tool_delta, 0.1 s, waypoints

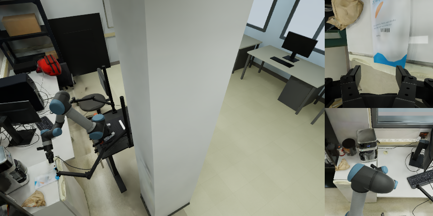R -1040 1503 912, 28 63 -73, -24 78 58, 50. Camera 1740, 0 67 74, 100 0 0

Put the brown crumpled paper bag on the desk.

R497469502494504504535
